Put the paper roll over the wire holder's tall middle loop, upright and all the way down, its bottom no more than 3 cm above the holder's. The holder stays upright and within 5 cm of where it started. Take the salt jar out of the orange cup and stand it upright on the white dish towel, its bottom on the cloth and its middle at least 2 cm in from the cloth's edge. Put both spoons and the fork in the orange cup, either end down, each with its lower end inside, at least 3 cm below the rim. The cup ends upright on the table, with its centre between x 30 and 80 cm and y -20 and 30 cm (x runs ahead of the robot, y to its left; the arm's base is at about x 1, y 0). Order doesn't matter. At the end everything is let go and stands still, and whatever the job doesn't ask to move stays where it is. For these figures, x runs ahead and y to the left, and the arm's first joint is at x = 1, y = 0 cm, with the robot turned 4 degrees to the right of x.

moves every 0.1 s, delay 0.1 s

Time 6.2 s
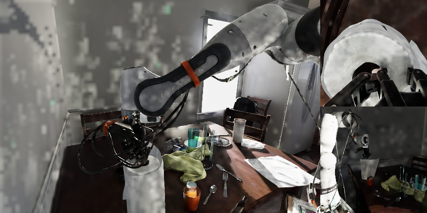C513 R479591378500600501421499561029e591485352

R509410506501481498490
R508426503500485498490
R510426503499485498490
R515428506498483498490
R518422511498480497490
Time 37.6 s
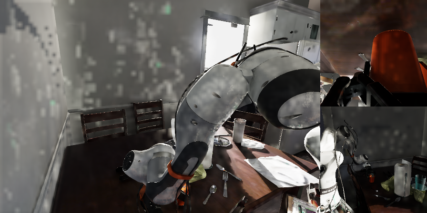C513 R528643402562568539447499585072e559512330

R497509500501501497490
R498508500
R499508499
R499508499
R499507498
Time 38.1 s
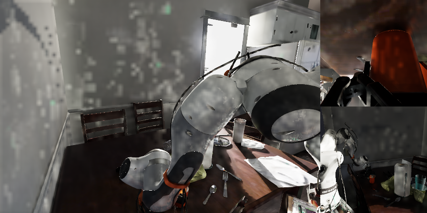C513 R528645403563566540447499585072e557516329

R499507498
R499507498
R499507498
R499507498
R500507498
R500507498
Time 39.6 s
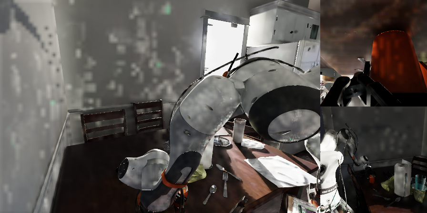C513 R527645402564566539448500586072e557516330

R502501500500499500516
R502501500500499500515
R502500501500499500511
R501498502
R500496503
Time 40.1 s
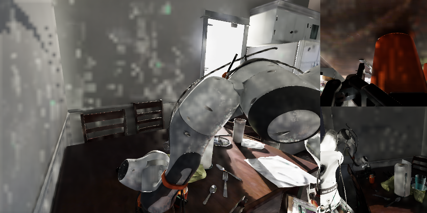C513 R528646401565566539448500586088e557516331

R500486503500499502500
R500476503499499503500
R500466503496498507500
R501459503494496510500
R504457502490493514500
R507459500487490517500
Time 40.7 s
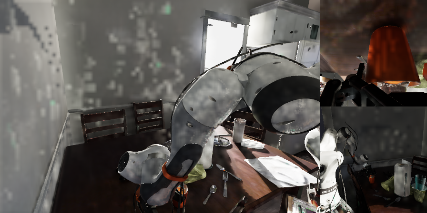C513 R524640403559572537448499585088e561510332

R510463498485487518500
R512467497484486518500
R514471495483485518500
R514475493483485518500
R513478492482485517500
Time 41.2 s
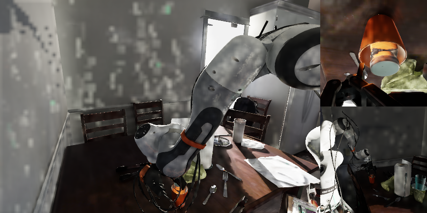C513 R523630405537588530437500578088e575494338

R512479490482485517500
R510481487481485517500
R508481485480485517500
R508481485480485516500
R507481486480485516500
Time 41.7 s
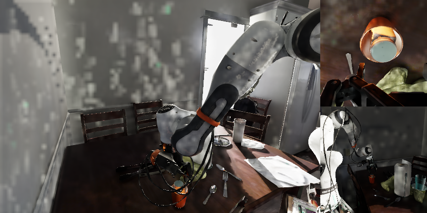C513 R523624405515598513426503567088e589485345

R506481487481485515500
R506482488481485514500
R506485488485487512500
R507488488487489509500
R508492487492492505500
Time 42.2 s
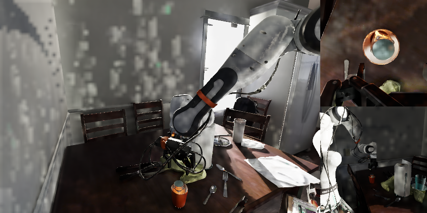C513 R523618405499600494417502555088e596482348

R507495487495495503500
R507497488497496501500
R507498488497497501500
R508498489497497501500
R508498490497498501500
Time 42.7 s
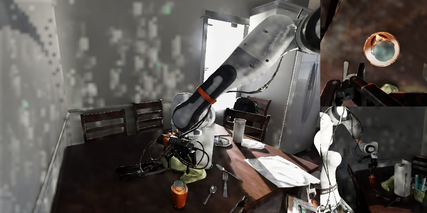C513 R523618404497600491415503552088e598481349

R508498492
R506498494
R504498497
R502499499
hold
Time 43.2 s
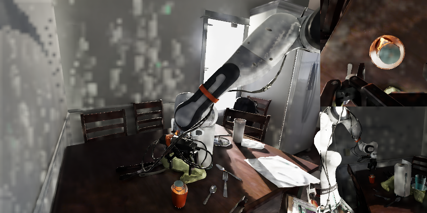C513 R525617401496599488414503551088e599481348

hold
R500501502
R500501502
R500501502
hold
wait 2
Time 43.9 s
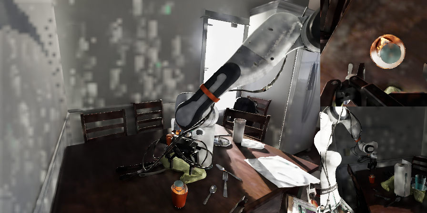C513 R525617402496599488414503551088e599481348

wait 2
R498511499504500498480
R497520498507500497480
R496529497509500496482
R495535497511500495492
R496533499510500495500
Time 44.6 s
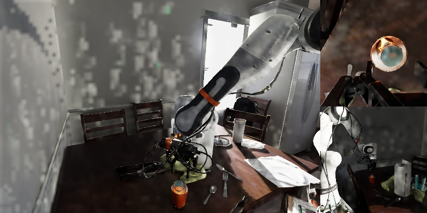C513 R525622400499600493414503550067e597482348

R496529500508501497500
R496524502506501498500
R496521503505501499500
R496519503504501500500
R495519502504501500500
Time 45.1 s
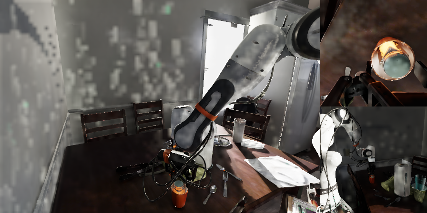C513 R525630400502600498413503550068e590485348

R495514502503501501460
R495508501502502501460
R495504501502502501460
R494502501502502501460
R495502501501502501460
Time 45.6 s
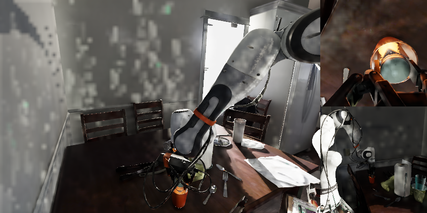C513 R525633400503600499413503550044e588486348

R495502501501502501460
R495502501501502501460
R495502501501502501460
R495494501
R495486500
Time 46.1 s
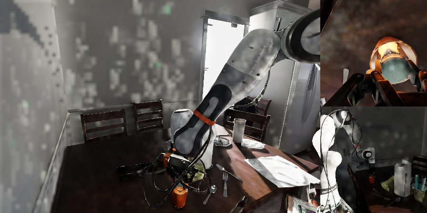C513 R524633400503600499414503551044e589486348

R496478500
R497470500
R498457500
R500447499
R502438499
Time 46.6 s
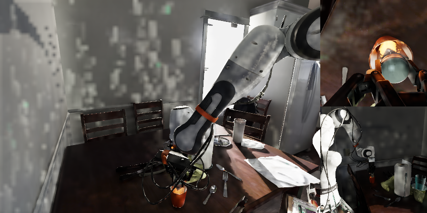C513 R523627400502600500414502551044e593483347

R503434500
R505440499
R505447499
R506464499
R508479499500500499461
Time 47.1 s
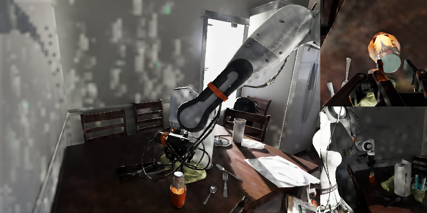C513 R521608400500600500414500551029e604479346

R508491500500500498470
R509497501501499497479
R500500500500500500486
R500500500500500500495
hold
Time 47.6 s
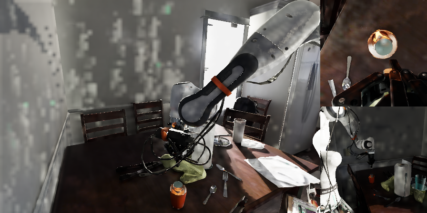C513 R521606400500600500414500551000e607478346

hold
R500505499500504500540
R500510499500508500540
R500516498500512500540
R500521497500514500540
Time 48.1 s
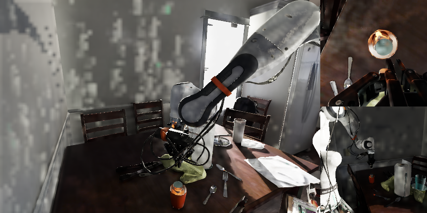C513 R522608400501600500419500558024e606478346

R499524497500515501540
R499524496500515501536
R498518496500511501527
R498516496500509501519
R497513496500509502510
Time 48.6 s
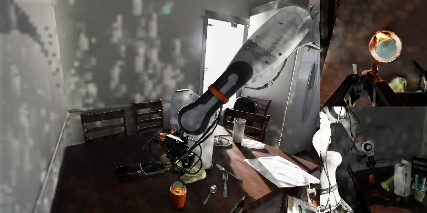C513 R523614400501600501428500569062e602479346

R497513496499509502500
R498512496499507501500
R498512496500507501500
R498512496500507501500
R497512496500508501500
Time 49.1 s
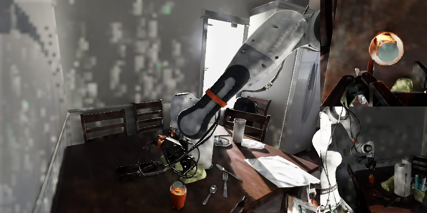C513 R523617400501600500434500575064e600480346

R497510496500506501500
R497507496500503502500
R497505496
R497504496
R498503496
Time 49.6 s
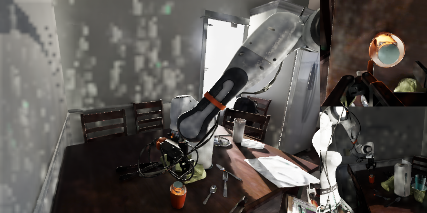C513 R523619400501600501438500578064e599480346

R498503496
R498503497
R499502498
hold
hold
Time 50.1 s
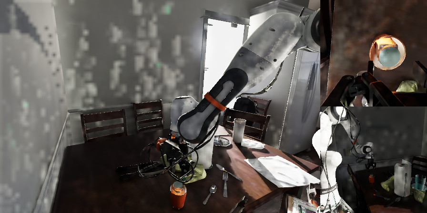C513 R522619398499600500438499579064e598481346

hold
hold
R500509501
R500517501
R500525502
R501530502
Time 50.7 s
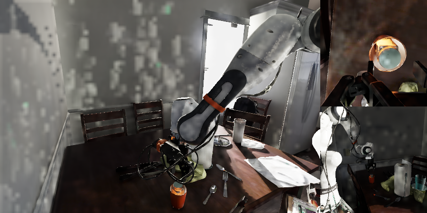C513 R522622398499600500438499579064e596482347

R500528503
R500524504
R500518504
R499513504
R498511504
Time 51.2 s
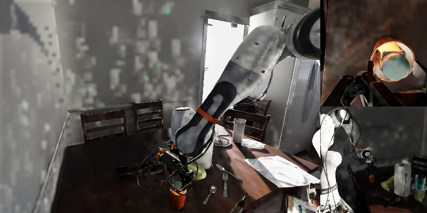C513 R523632398500600500438499579064e590485347

R497510503
R497507503
R497504503500500500460
R497501504500500500460
R497499504499500500460
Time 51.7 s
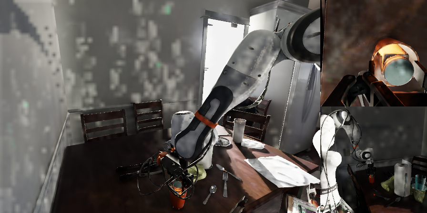C513 R523634398500600501438499578052e588486348

R497498503499500500460
R497499503499500500460
R497499503499500500460
R497499502499500499460
R498499502
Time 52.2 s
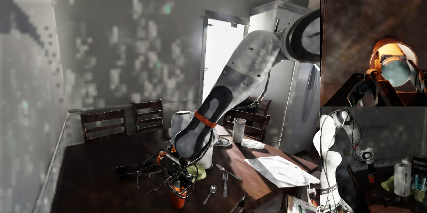C513 R522634399499600500438499579044e588486348

R498496501
R499493500
R500490500
R501487499
R502488499
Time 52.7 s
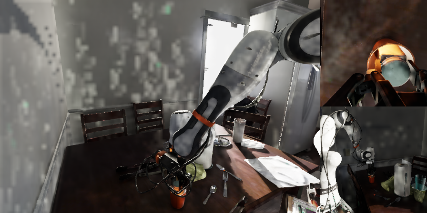C513 R521634399500600499438500579044e587486349

R503489499
R504490499
R504490499
R504490499
R504492499
